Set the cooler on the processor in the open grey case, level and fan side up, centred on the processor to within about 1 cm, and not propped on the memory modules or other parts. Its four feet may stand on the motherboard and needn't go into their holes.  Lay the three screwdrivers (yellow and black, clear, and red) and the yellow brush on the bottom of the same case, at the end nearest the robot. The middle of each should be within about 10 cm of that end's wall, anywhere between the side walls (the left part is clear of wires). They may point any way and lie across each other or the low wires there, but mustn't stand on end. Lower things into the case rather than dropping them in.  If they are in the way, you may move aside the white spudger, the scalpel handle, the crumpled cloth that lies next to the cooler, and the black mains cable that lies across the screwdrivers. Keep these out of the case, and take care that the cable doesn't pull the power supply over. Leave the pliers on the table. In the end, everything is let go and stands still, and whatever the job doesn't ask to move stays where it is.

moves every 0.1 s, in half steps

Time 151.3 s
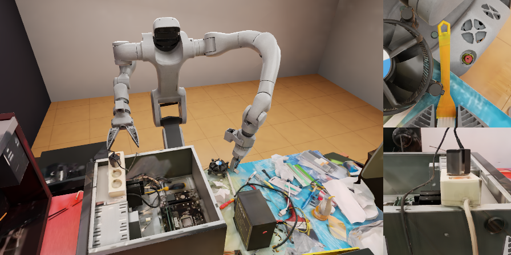C534 R422677469519535408402500479119e408636633 L550721484486598511562500578021e575574530 E500533

L519494518
L520472519
L514450509
L508434502
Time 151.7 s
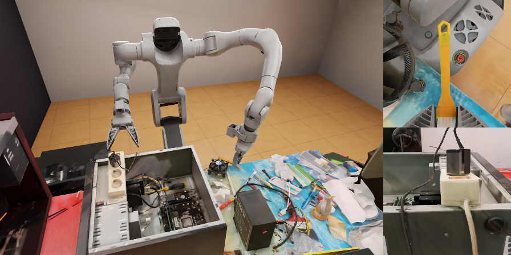C534 R422677469519535408402500479119e408636633 L553715488487598512562498578021e578571534 E500533

L503428503e522470548
L500452498e517484532
L499480496
L498496498
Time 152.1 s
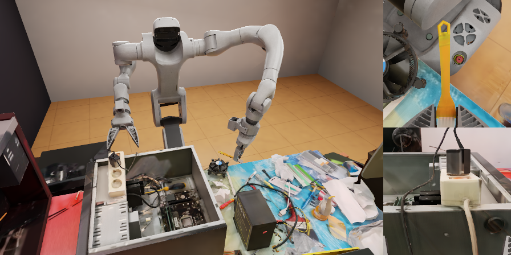C534 R422677469519535408402500479119e408636633 L554708488487598512562499579021e580568539 E500533

hold
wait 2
L482458488500490500490
L466418478498478502490
L460396467496474499490
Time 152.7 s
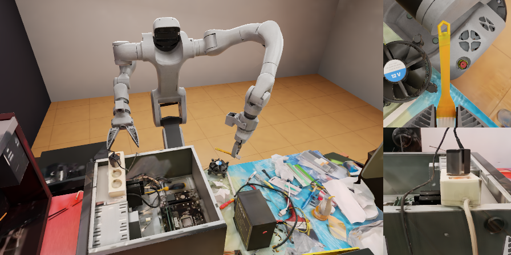C534 R422677469519535408402500479119e408636633 L550700487485598511556499583021e580564542 E500533

L462394467498472500490
L461396465498472500490
L458400466498472498490
L447410462498470498490
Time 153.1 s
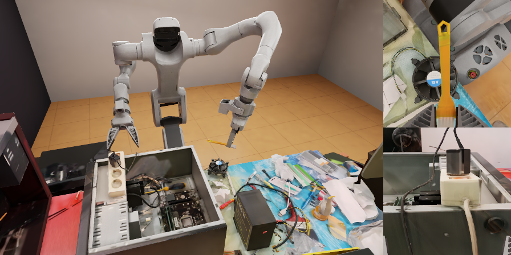C534 R422677469519535408402500479119e408636633 L540678480483598507536500593021e576553546 E500533

L438420458498470498490
L439444462498474498490e446452484
L442464465498478498490e445462478
L446472464498480498490
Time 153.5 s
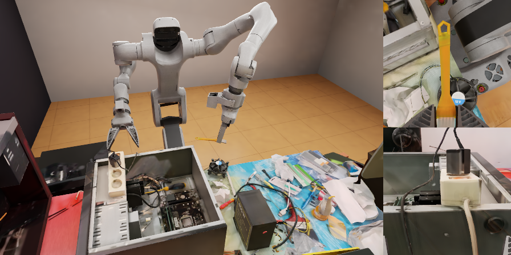C534 R422677469519535408402500479119e408636633 L527667473482598503519500598021e567545543 E500533

L443482463500480498490
L440494464500480498490
L440500464500480498490
L440502464500482498490
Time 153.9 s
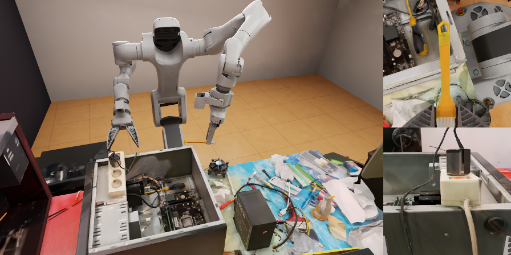C534 R422677469519535408402500479119e408636633 L514664466482598500506501600021e558543537 E500533

L438506466500482498490
L438508466500482498490
L438506466502482498490
L438506466502482498490
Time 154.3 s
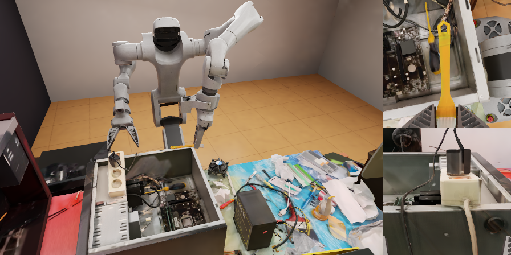C534 R422677469519535408402500479119e408636633 L502664459482598499495501600021e549543531 E500533

L438508464500482498490e457520462
L438516466500482498490e459528460
L439526470502478500490
L440528473502478500490
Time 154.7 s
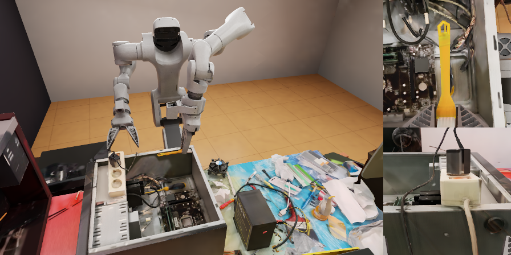C534 R422677469519535408402500479119e408636633 L488666451483598495480501598021e539548523 E500533

L460548485506488499490
L478570497510498500490
L485578503512500503490
L489578504512500503490
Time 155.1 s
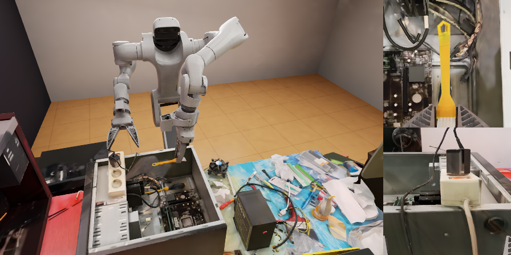C534 R422677469519535408402500479119e408636633 L483677450482598501477495597021e533556516 E500533

L494580507510500502490
L496582509510500502490e503562468
L495580513512500503490e501566469
L493580523516498503490
